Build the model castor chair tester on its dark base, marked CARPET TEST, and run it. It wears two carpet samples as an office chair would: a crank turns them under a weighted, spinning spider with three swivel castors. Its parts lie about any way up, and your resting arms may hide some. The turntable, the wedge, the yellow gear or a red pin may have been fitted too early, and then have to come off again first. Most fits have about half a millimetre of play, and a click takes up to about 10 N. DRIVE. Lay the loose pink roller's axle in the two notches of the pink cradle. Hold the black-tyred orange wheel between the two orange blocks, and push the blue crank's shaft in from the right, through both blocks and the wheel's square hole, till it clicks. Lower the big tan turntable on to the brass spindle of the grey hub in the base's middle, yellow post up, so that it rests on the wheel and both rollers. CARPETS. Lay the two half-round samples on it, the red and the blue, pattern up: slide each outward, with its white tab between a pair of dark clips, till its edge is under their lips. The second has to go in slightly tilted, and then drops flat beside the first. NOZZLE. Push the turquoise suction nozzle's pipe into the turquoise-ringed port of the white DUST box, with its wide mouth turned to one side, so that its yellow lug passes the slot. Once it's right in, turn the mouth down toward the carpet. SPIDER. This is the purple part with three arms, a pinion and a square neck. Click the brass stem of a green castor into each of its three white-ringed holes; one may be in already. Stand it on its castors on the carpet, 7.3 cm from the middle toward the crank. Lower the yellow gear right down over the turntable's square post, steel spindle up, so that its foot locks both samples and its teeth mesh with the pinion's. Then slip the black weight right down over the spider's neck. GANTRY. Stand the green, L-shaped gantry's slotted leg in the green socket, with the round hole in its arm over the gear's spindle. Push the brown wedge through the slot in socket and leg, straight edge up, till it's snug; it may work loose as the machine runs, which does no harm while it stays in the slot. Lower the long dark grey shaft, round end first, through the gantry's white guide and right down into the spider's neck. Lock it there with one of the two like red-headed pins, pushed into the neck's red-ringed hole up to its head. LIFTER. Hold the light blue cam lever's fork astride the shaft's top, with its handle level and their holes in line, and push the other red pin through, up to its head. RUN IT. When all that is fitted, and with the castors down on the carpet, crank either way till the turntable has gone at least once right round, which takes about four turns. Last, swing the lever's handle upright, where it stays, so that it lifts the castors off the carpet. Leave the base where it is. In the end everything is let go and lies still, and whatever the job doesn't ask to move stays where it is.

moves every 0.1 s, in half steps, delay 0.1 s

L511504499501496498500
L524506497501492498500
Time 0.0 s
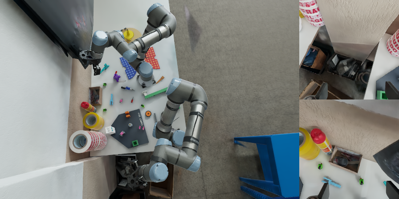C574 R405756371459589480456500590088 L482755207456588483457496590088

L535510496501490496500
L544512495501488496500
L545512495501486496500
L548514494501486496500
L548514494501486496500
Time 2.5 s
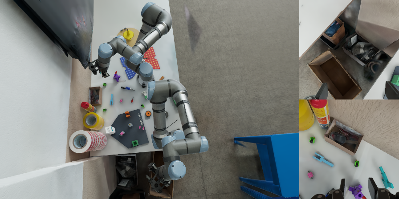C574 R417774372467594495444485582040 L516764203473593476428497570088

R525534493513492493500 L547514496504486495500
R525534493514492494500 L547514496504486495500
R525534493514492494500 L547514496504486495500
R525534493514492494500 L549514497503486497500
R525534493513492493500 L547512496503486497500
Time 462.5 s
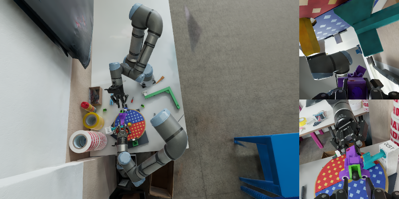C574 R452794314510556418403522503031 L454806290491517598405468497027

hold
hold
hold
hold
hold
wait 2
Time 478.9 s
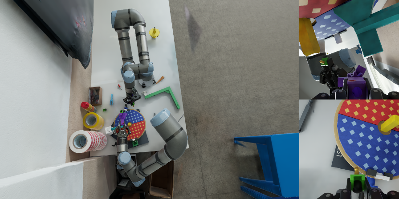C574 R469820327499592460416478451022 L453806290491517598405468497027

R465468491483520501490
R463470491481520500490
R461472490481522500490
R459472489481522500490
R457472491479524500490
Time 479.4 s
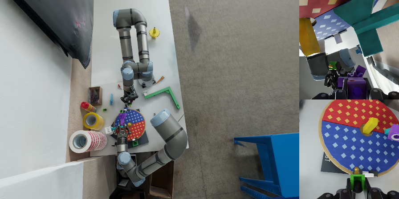C574 R464815325494587452411474462022 L453806290491517598405468497027

R464478493484520499490
R463478492484520499490
R461480490482520498490
R457480489481522500490
R457480489479524500490
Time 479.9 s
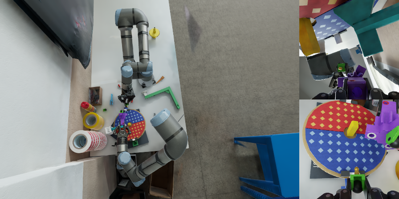C574 R459812324490583445408471473022 L453806290491517598405468497027

R465486491483518501490
R468488488485518500490
R471490487487516500490
R472492483487516500490
R472494483487514500490
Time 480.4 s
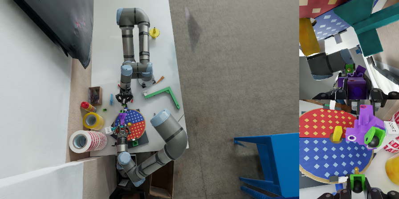C574 R453809322483578439406469487022 L453806290491517598405468497027

R474494481487514500490
R476494484489512501490
R479496487492510500490
R485498487494508500490
R490498484496506499490
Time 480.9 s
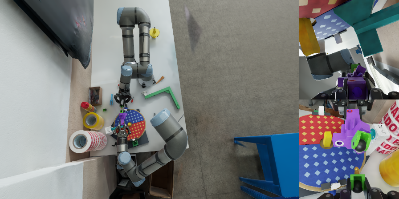C574 R450809320480574436405469494022 L453806290491517598405468497027

R495500484 L500500500501500498490
R497500484
R497500484
R497498484
R498498487
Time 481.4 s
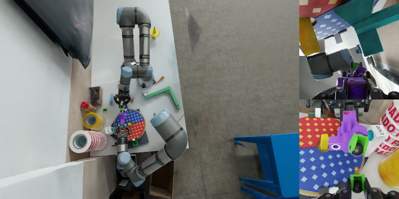C574 R449809317478573435405469497022 L453806290491517598405468496027

R498498487
R499498489
R499498489
R499498489
R499498489
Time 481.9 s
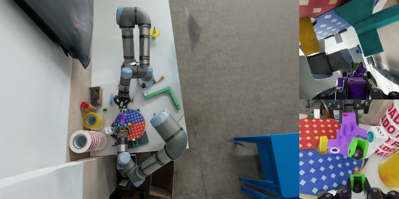C574 R449809316478573435405469497022 L453806290491517598405469496027

R499496489
R499496491 L502500501501500498490
R499496491
R499498491
R499498491
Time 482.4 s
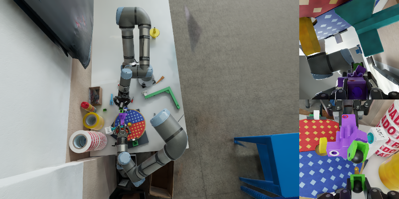C574 R449809314478573435405469497022 L454806290491517598405469496027

R499498489
R500498492
R500496494
R499496496
R499496496
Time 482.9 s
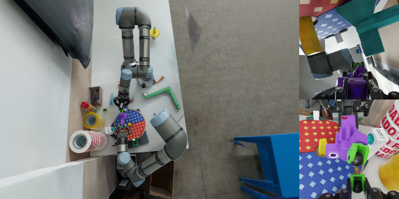C574 R449809313478573435405469497022 L454806290491517598405470496027

R499496497
hold
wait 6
R501502496
R502502492
R504502489
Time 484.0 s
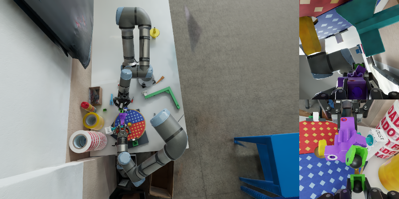C574 R448809313478573435405469497022 L454806290491517598405470496027

R503500490
R503500490
R503500490
R501500490
R501500490
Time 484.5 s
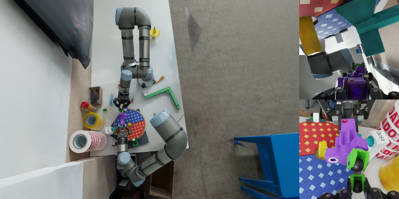C574 R449809312478573435405469497022 L454806290491517598405470496027

R501500490
R500500492
R500500494
R500502494
R500502492
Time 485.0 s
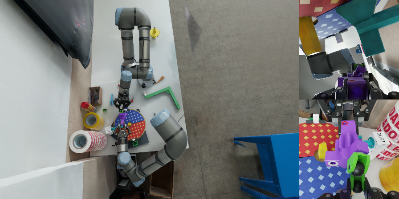C574 R449809310478573435405469497022 L454806290491517598405470496027

R500502494
R500502494
R500500494
R500500494
R500500494
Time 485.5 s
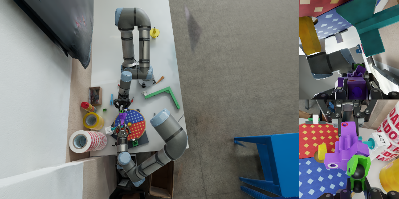C574 R449809309478573435405469497022 L454806290491517598405470496027

R500500492
R500500494
R500500494
R500500494
R502500494
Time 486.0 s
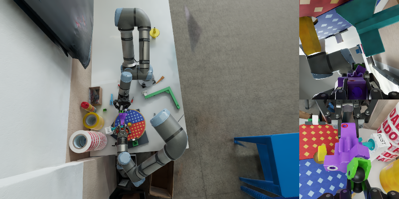C574 R449809308478573435405469497022 L454806290491517598405470496027

R501500496
hold
hold
hold
R501500498
hold
hold
hold
hold
R501500498
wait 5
R501500498500500500514
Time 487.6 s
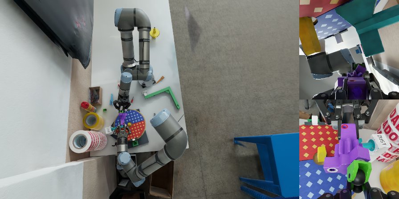C574 R449809307478573435405469497022 L454806290491517598405469496027

R501500498500500500509
R501500498500500500509
R501498498500500500509
R503498499500500500509
hold
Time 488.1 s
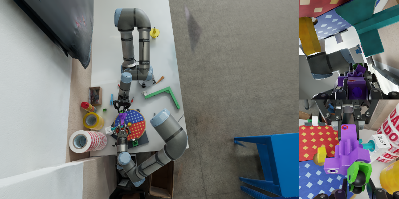C574 R449809307478573435405469497032 L454806290491517598405469496027

hold
hold
hold
hold
hold
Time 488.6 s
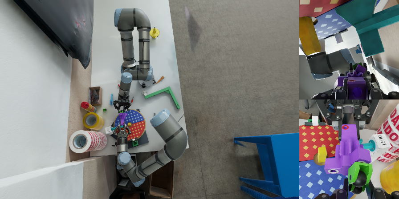C574 R449809307478573436405469497031 L454806290491517598405470496027

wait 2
R501492509
R503484516
R511464533
R515446547
R514452542
R509464532
R506478521
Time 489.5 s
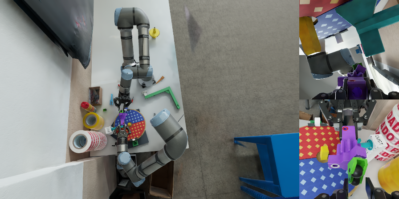C574 R450804312478573436405469497031 L454806290491517598405470496027

R503488509
R501494504
hold
hold
hold
